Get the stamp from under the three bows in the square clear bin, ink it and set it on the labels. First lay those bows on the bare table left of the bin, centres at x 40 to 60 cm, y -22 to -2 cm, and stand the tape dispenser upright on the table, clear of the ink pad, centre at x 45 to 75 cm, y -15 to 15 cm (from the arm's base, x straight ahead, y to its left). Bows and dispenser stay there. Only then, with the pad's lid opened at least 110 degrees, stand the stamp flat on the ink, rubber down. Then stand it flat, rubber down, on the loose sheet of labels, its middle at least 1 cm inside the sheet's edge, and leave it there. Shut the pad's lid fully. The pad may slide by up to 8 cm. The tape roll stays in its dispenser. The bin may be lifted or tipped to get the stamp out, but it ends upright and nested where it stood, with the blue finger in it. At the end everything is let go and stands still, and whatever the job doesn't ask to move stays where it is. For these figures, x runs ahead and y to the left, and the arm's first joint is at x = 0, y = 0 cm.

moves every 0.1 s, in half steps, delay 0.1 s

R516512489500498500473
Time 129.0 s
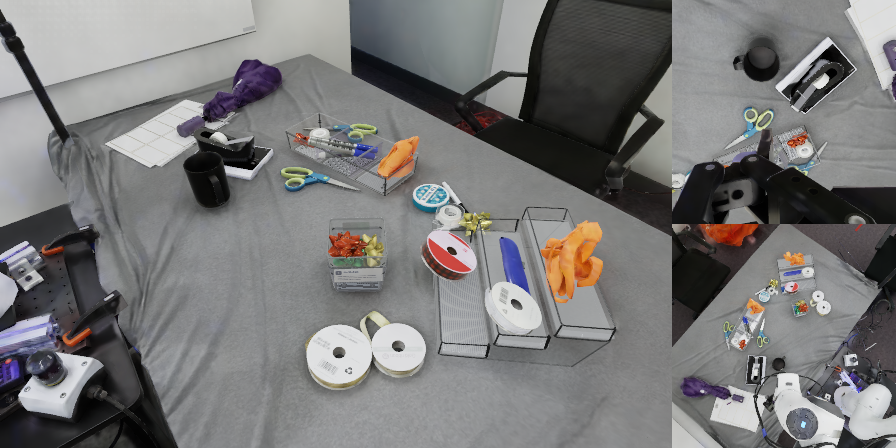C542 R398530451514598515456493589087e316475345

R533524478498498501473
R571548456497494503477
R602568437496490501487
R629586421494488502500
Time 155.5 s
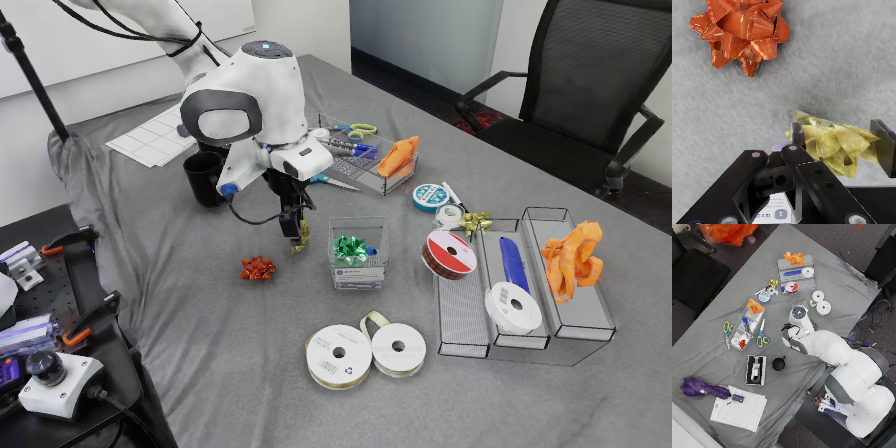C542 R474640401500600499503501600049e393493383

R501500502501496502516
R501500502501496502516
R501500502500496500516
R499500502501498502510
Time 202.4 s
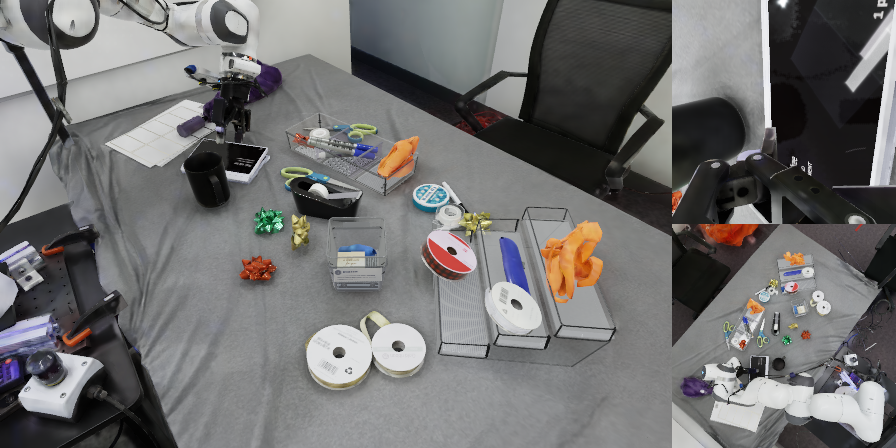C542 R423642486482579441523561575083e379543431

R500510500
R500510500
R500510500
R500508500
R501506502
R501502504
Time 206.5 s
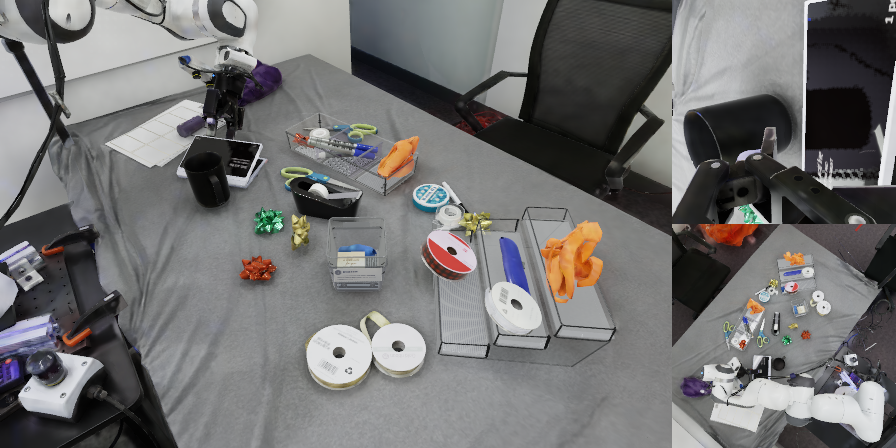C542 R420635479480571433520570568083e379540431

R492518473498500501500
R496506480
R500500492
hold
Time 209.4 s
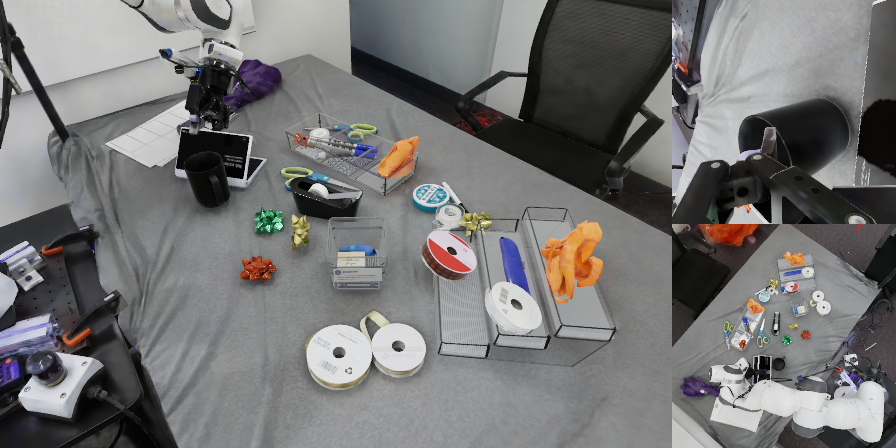C542 R416625466480570432520571568083e375518425

hold
R506500513
R512504526
R516510541506500498460
R522518554510500497460
R520524553512500497460
R519530551513500496470
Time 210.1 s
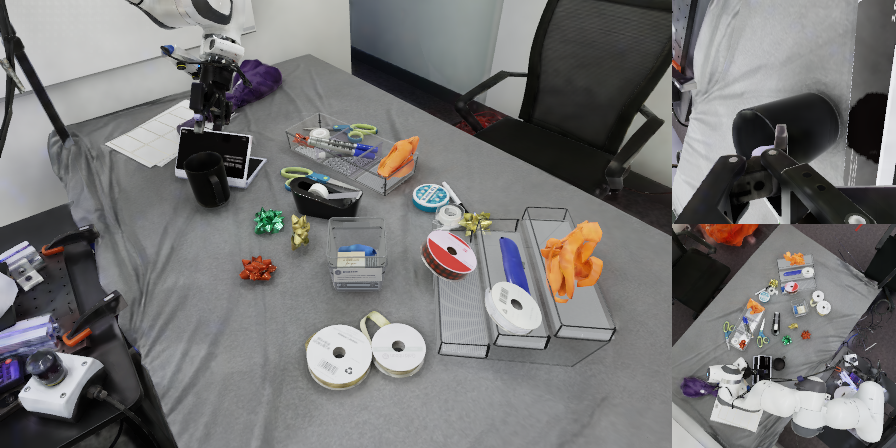C542 R418625470481573434521568570064e375518426

R511528538510500499480
R506522527506500500490
R502518520503502503460
R501516516503502503460
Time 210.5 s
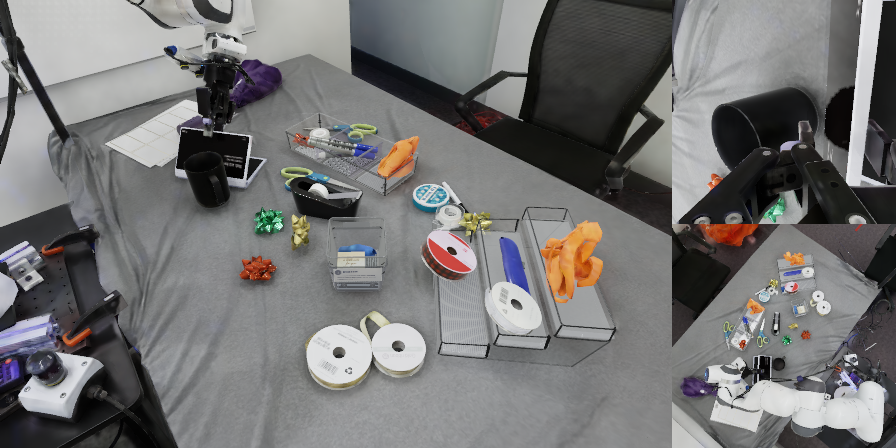C542 R419626473484576437522565573037e375519426

R501516516501502504464
R500516515501502504474
R498514515501502504484
R497510511501502504490
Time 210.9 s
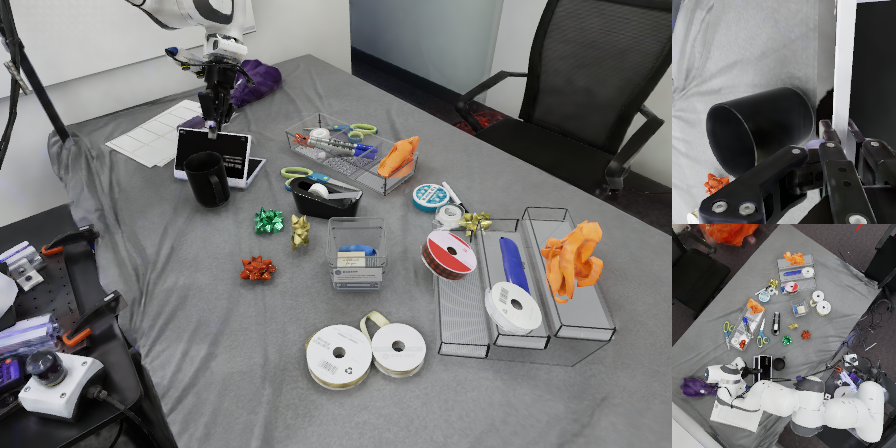C542 R420627474484576438522565573010e375520427

R498504507501502504490
R497504505501502504490
R497502503
R496500501
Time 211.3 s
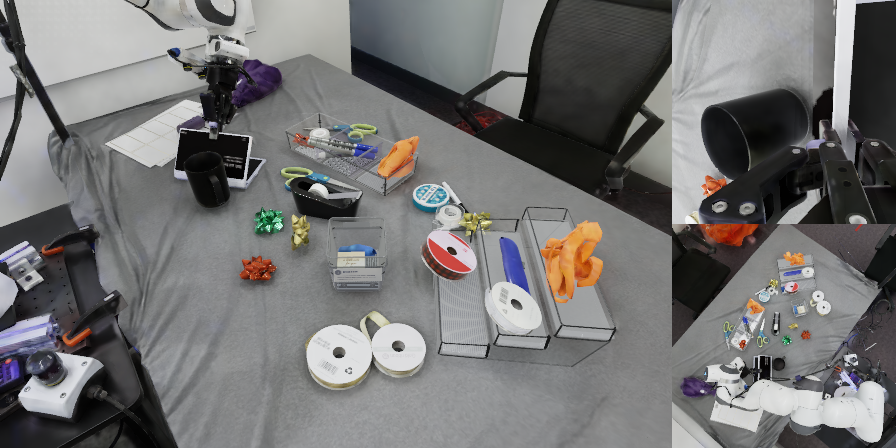C542 R420628475483576438522565573010e376522427

hold
R496500499
hold
hold
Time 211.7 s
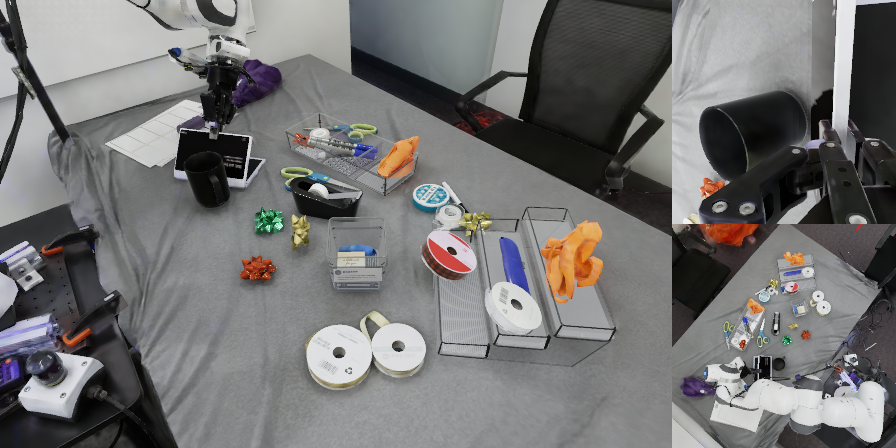C542 R420628475482576438521565573010e376522427

hold
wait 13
R499488502511500495490
R496478509522502491490
R494468514536504487490
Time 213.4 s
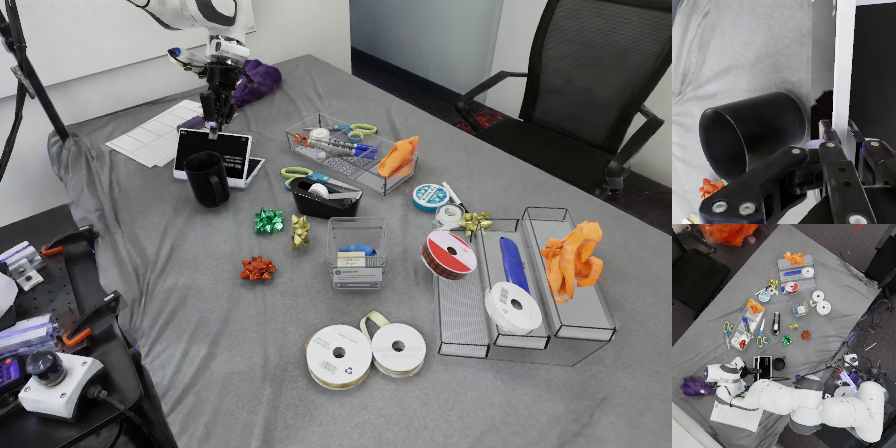C542 R419628475482577439521564574010e376521426

R492460521547506484490
R489458518553508482490
R484460509555510482490
R477464494553510482490
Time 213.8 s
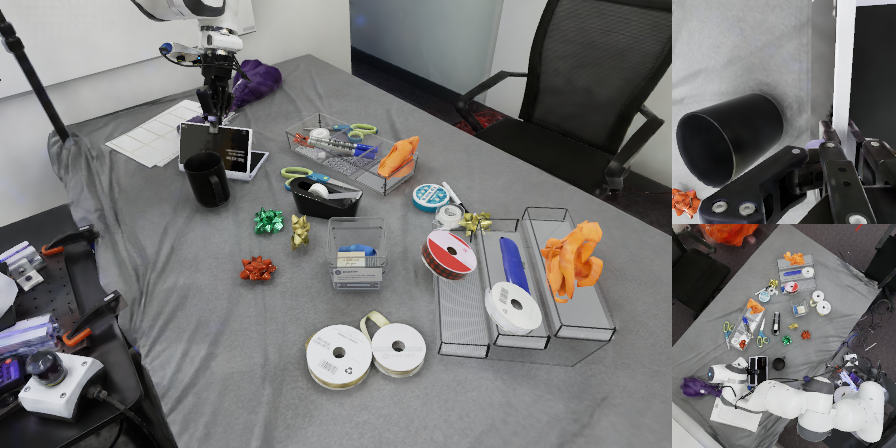C542 R420625480487589456525546585010e373507420

R476468482551510481490
R473474472553508480490
R472478469553508480490
R470484461553508482490
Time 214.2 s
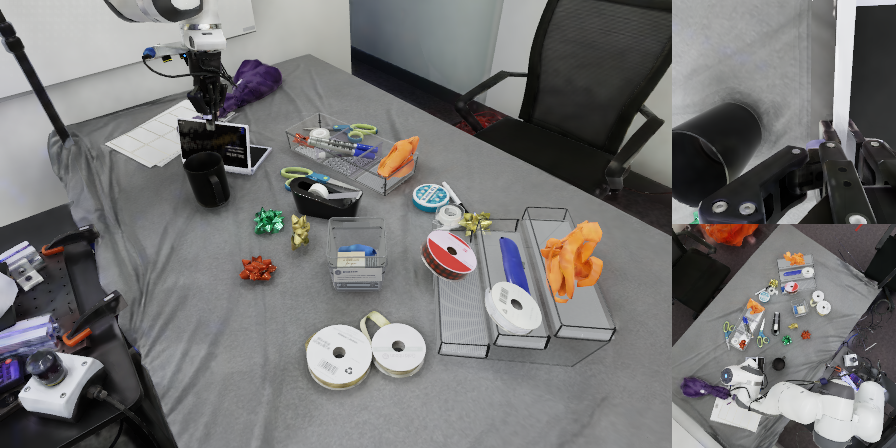C542 R418623479494598480530521593010e368492409

R471490457553506482490
R473492458548504486490
R474496462540500488490
R480496475525500493490
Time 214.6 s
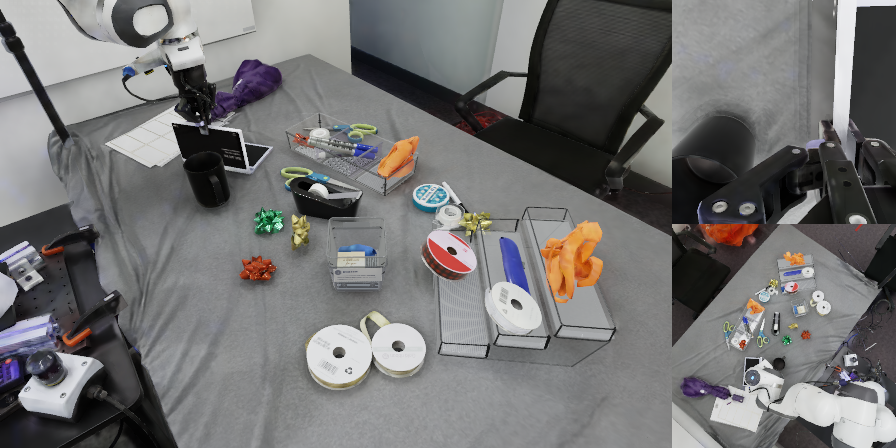C542 R416623474502600505534495594010e364483397

R485494484513500496490
R488494493506498498490
R493494498
R496494499
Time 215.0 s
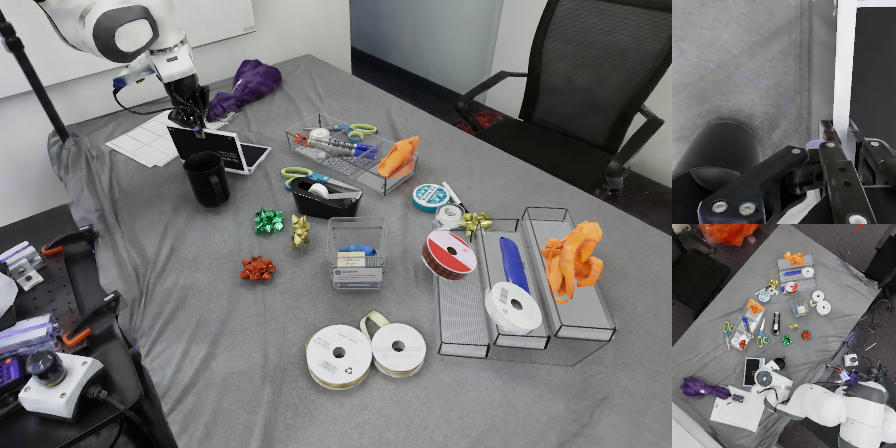C542 R414623472505599512534488593010e363481394

R496494499
R496494499
R498494501
R501494502
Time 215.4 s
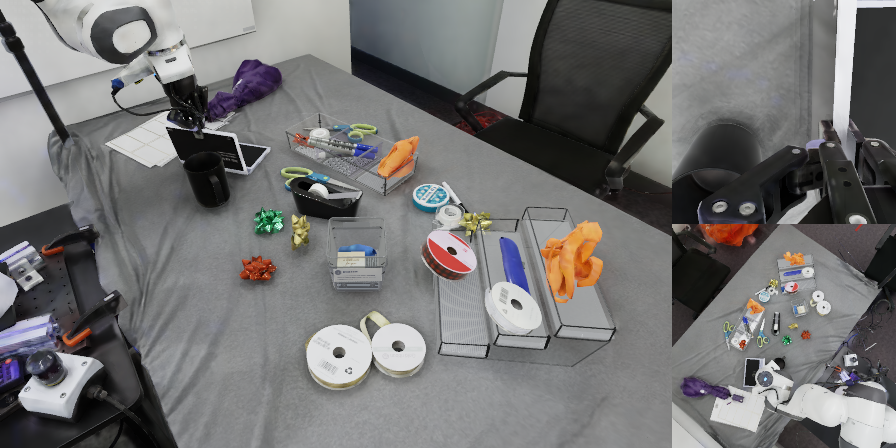C542 R414623471504599512533487594010e363481393

R503494503
R505494503
R505494503
R505494503
R505494503
R503494503
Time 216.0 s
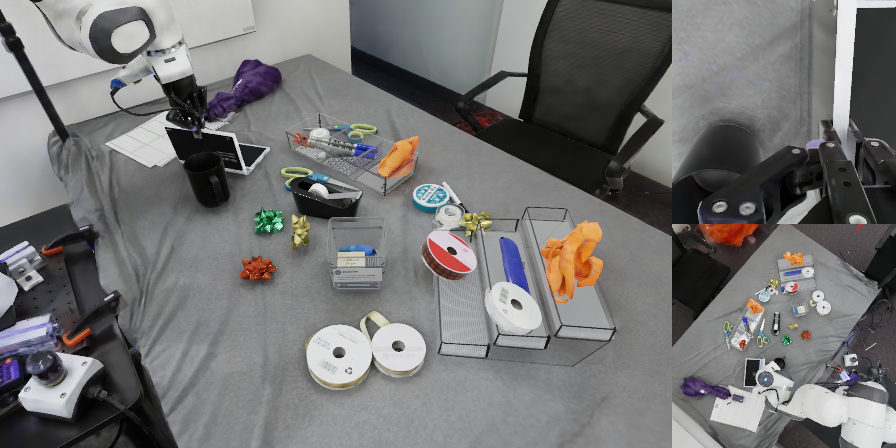C542 R413623471504599513533487594010e363480393

R502496501
hold
hold
hold
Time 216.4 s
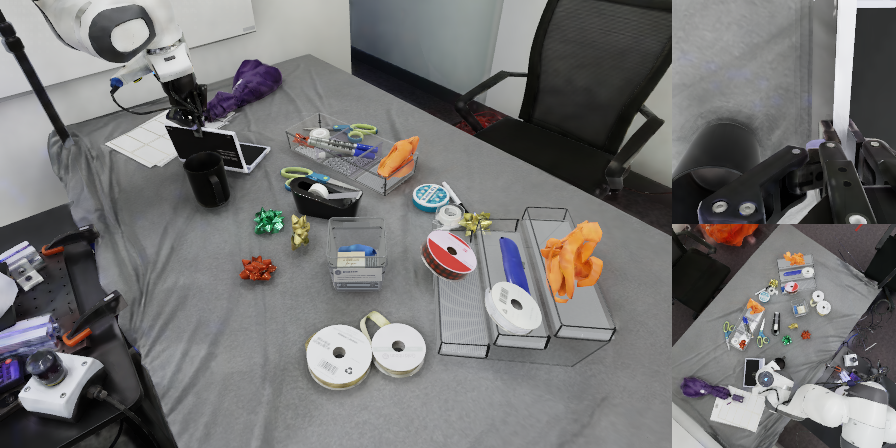C542 R414622471505599513533486593010e363480393

hold
R500502500500500500523
R500502500500500500523
R500502500500500500523
R500502500500500500514
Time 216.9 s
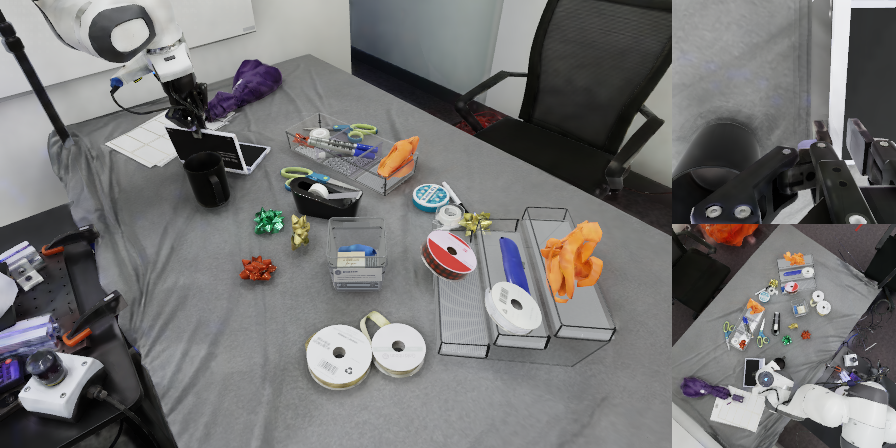C542 R414622471505599513533486593024e363480393

hold
hold
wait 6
R497506488498500501500
R491508478496500501500
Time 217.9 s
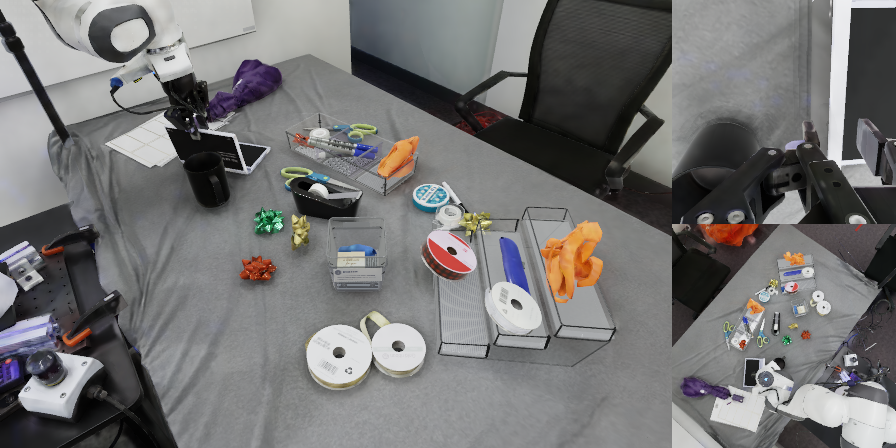C542 R414622471505599513533486593033e363480393

R489510468494500502500
R489510462494500502500
R488508460
R490506457
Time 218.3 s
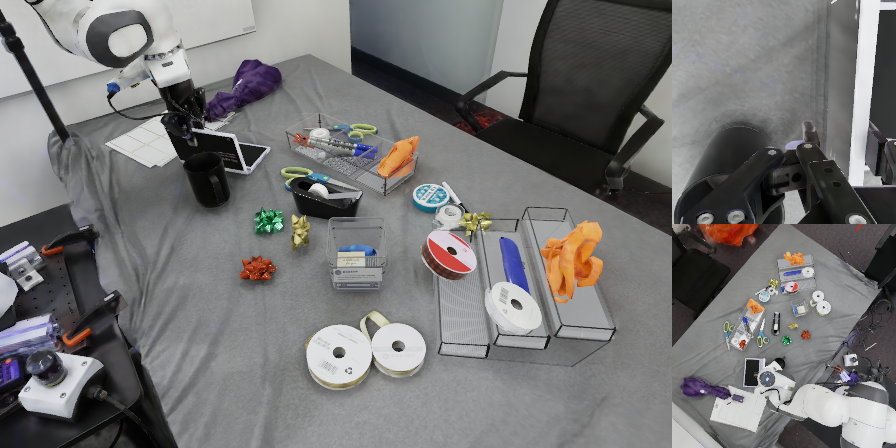C542 R412625468503599511533489594033e363480392

R490506457
R490506459
R493502469
R496496480
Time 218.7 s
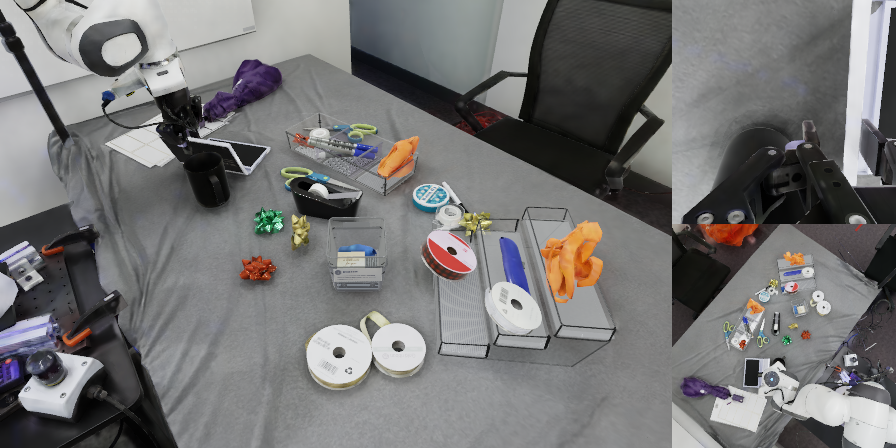C542 R410627463503599510533490594033e363479391

R499492490
R500490494
R501492496
R501492496
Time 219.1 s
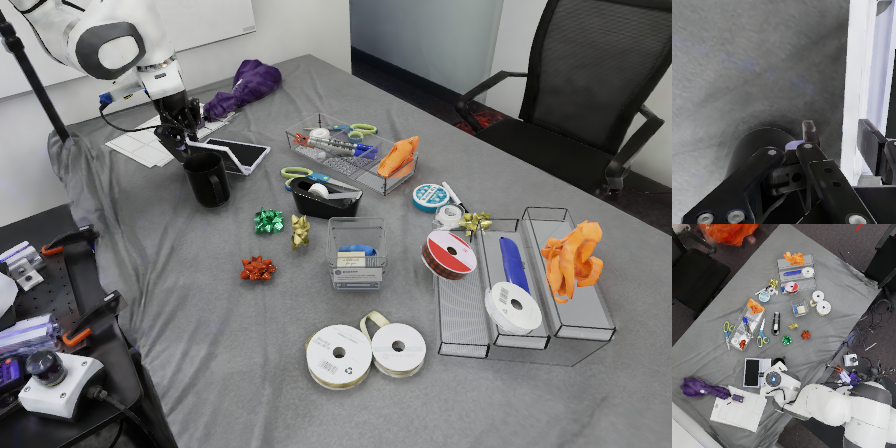C542 R410627461503599510533489594033e362479391

R501494496
R501494496
R501498498
hold
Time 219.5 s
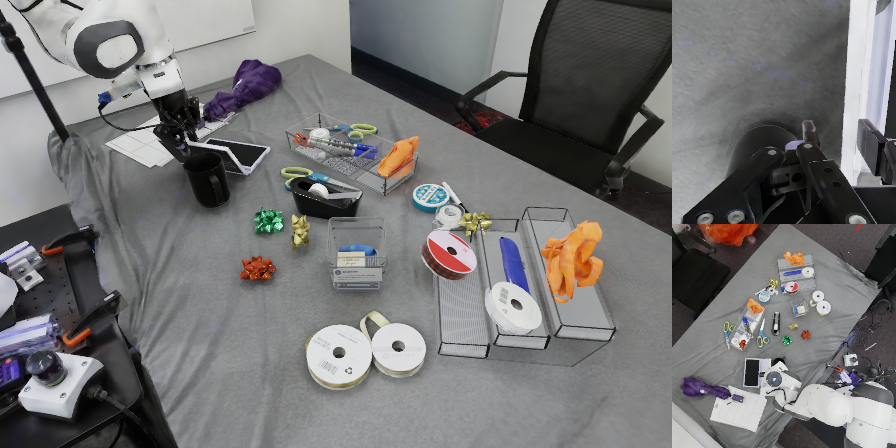C542 R410626461504599510533489594033e362479390

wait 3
R500478500
R500456500
R523434500492490502500
R543420498487482504500
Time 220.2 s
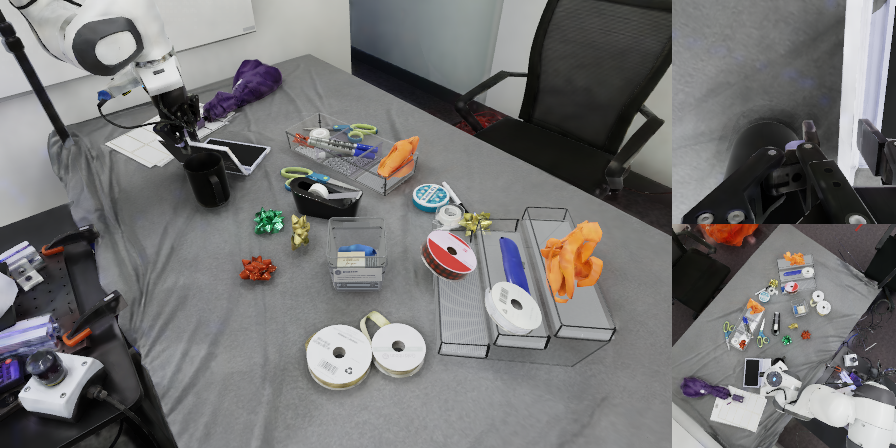C542 R411624461504599510533489594033e361478388

R587420485485464505500
R623426472485448505500
R648452442490434503500
R658476420497428503500
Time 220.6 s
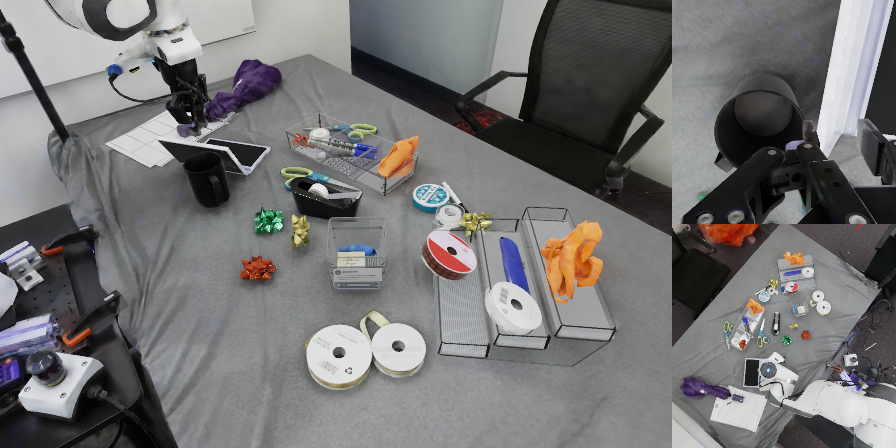C542 R422612458501600505514495599033e361476383

R656494406501424504500
R649504404506422505500
R646508409508420506500
R647510413509420508500
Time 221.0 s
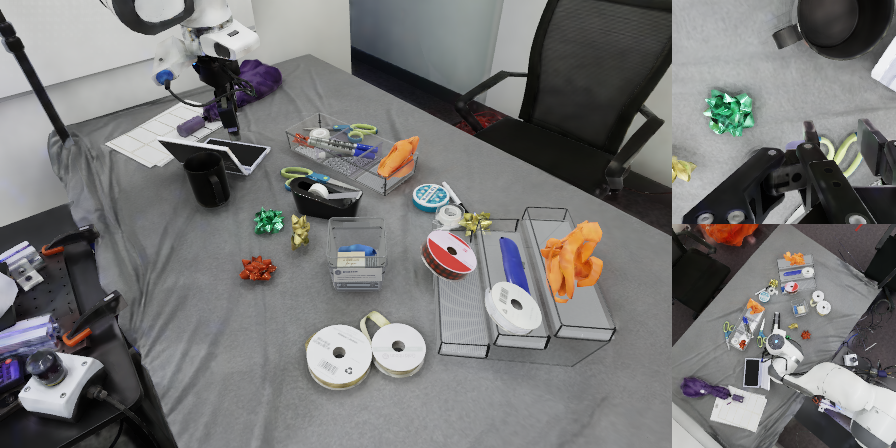C542 R445608441499600506475494597033e367476379

R647512413509420508510
R649514411509422510510
R648518409507424510507
R650520406508424512500
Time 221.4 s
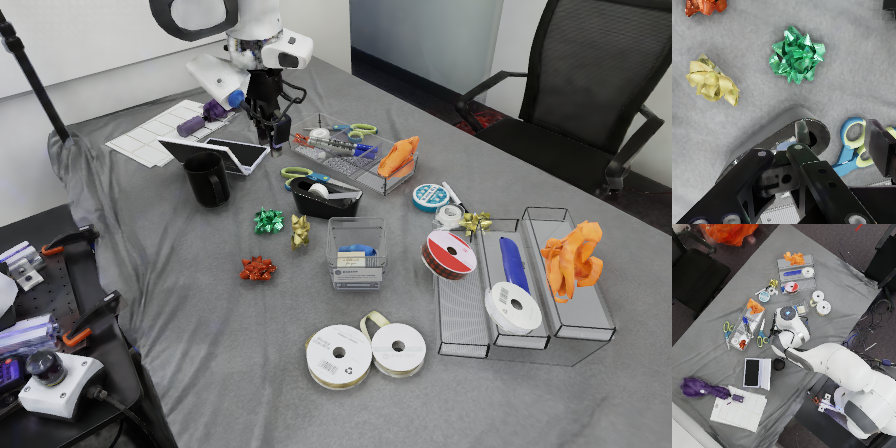C542 R465607424494599508438489578043e376480378

R649522404508426512500
R648526402508426512500
R648528400506428513500
R647530398506428513500
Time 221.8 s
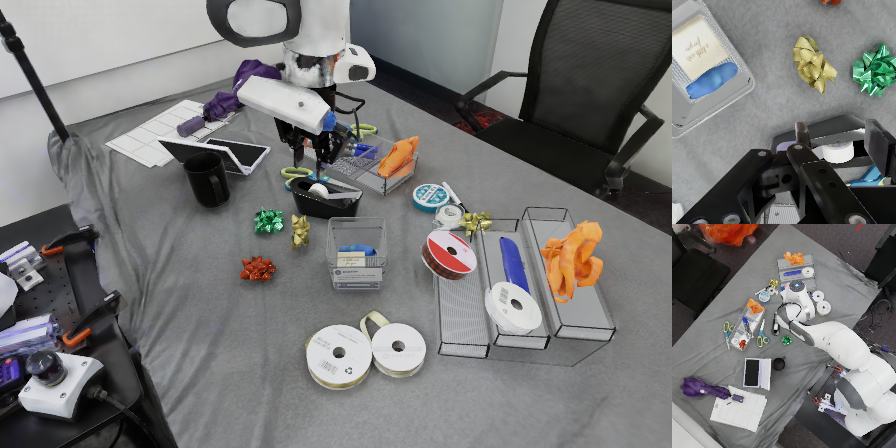C542 R485607405486599507414484549043e390488376

R645530399504430513500
R644532401503432512500
R625544422503444510500
R605558440502456508500
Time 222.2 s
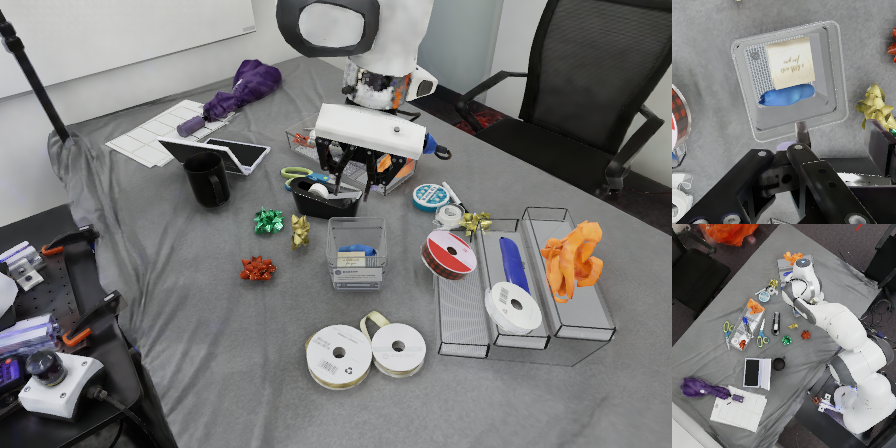C542 R502607387479598503404479516043e404500372

R575570470502472506500
R552572491501484504500
R533556505501492504500
R523536508
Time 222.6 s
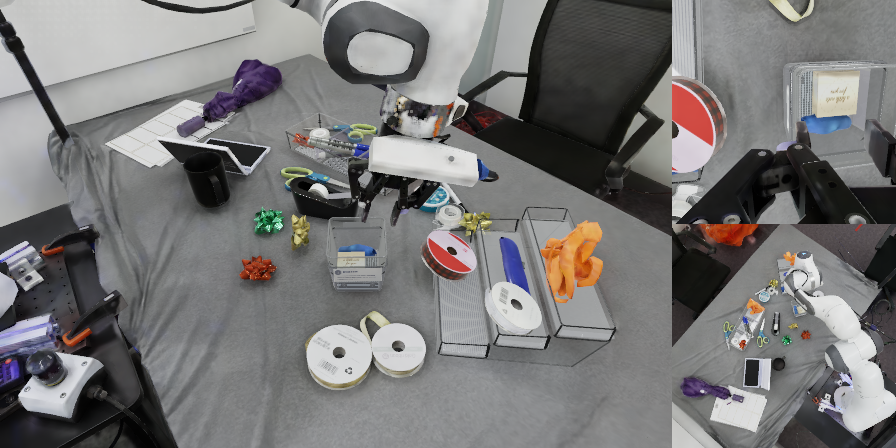C542 R511615380476597500403476501043e413512370

R519520507
R516512504
R513512502
R511516501
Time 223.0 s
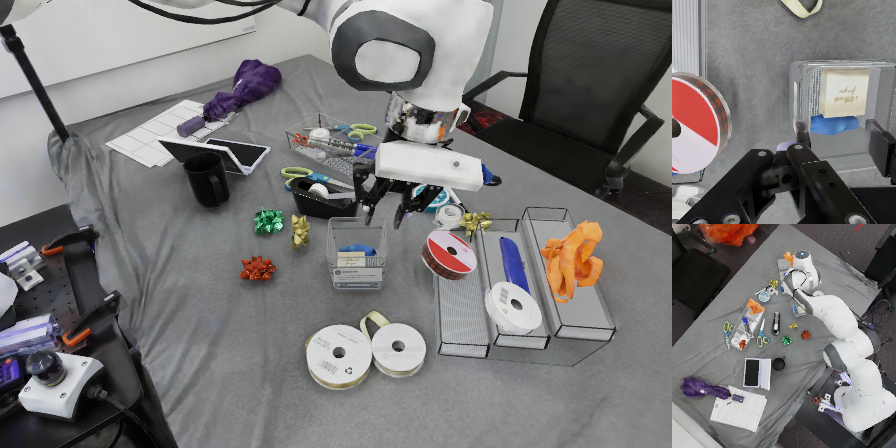C542 R512616381476597500403476500043e414516370

R511516501
R509512502
R507506502
R503500503
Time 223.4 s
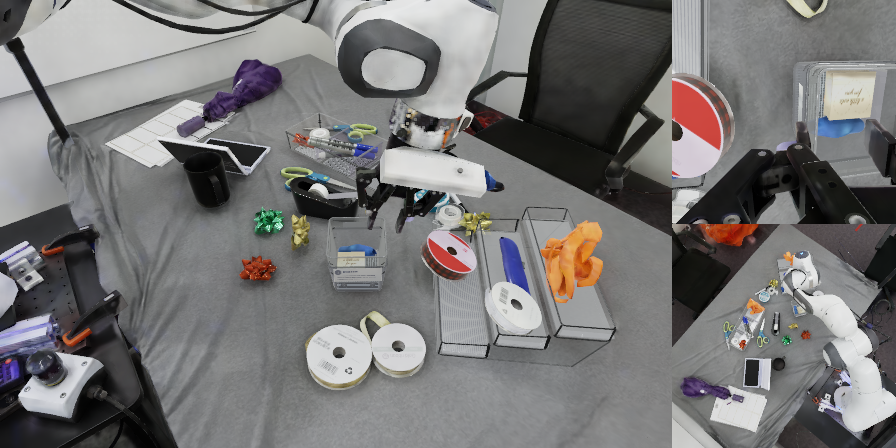C542 R513618381475597500403475500043e416518369

R501496502
R499494502
R498496501
R496498499
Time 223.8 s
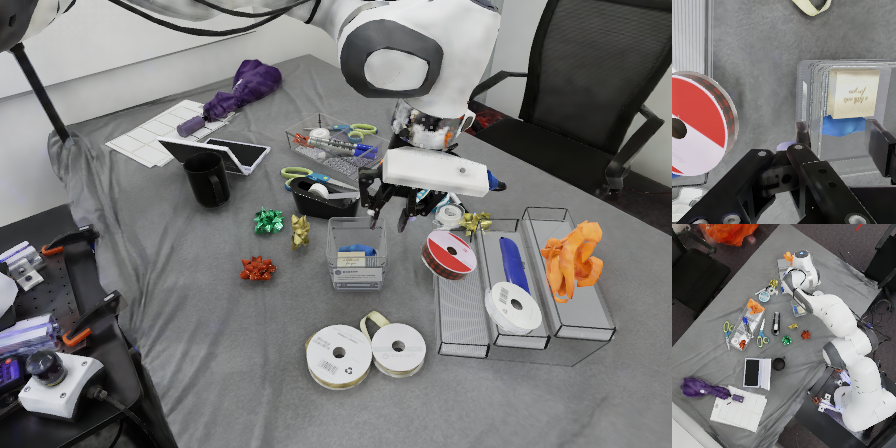C542 R514618381475597501403475499043e416519369

R496500499
R496500499
R496500499
R496500499
R496500499
R496500499
R496500501
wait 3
R498496501
R498512499
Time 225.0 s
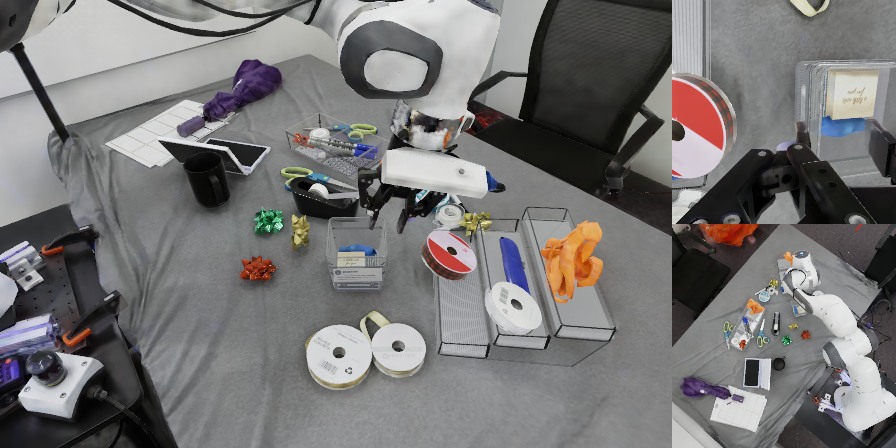C542 R514619381475597501403475500043e416519369

R496526499499502498500
R495544497499504498500
R498556499
R498562499
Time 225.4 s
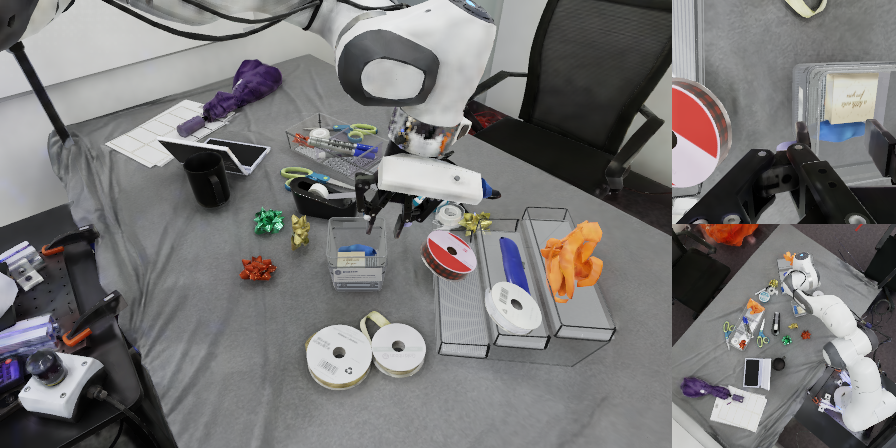C542 R512622381474597500403474501043e416519369

R498568501
R501570502
R501570504
R505560503
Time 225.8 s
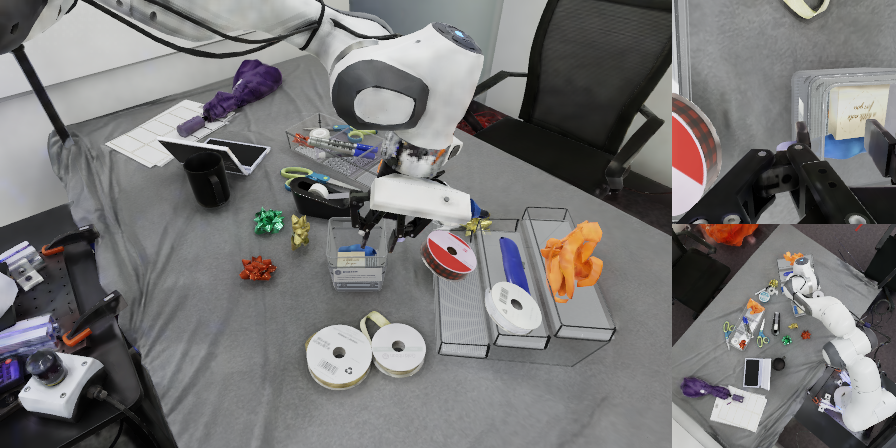C542 R510630380474597500403474502043e416520369

R507552504
R511536503
R513524502
R515516502
